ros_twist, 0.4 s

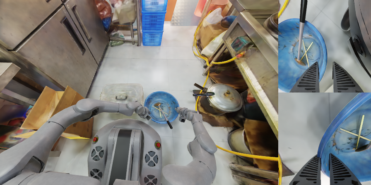R 529 -491 129, 48 2 -88, 11 99 8, 26. L 415 -162 202, 10 -26 -96, -69 68 -26, 45. Camera 125 -138 1208, 48 7 -87, 7 -100 -4

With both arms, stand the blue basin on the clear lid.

right_twist: {linear: {x: 0.000, y: 0.000, z: -0.003}, angular: {x: 0.01, y: 0.00, z: 0.00}}
right_gripper: {position: 0.019}
left_twist: {linear: {x: 0.002, y: -0.005, z: -0.022}, angular: {x: -0.02, y: -0.05, z: -0.02}}
left_gripper: {position: 0.044}
